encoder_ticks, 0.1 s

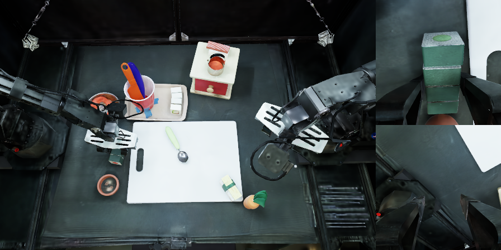R joints 23 -22 24 -1 91 -31, -82 -259 235, 5 -5 -100, 59 81 -1, 42. L joints -6 2 44 -1 42 -88, -40 199 20, -1 -1 -100, -14 -99 1, 37. Camera -309 -28 843, 40 -1 -91, -2 -100 0
2305,1797,2317,2034,3086,1696,42,1982,2070,2550,2040,2526,1048,37

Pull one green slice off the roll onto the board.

2337,1892,2260,2019,3059,1685,42,1982,2070,2550,2040,2526,1048,0
